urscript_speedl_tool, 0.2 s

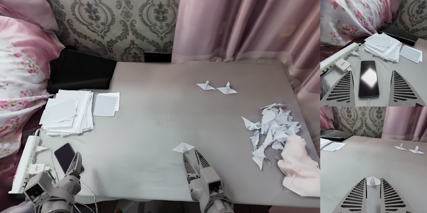R 90 637 137, -19 57 80, 97 0 24, 38. L -373 625 106, -43 62 66, 81 -6 59, 106. Camera 716, -3 88 48, 100 4 0

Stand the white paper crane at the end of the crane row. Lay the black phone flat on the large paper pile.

speedl(in_tool([-0.004, -0.011, 0.018, 0.04, -0.04, 0.00]), a=5) # right
rq_move(174) # right
speedl(in_tool([-0.013, -0.016, 0.029, 0.12, -0.06, 0.00]), a=5) # left
rq_move(30) # left
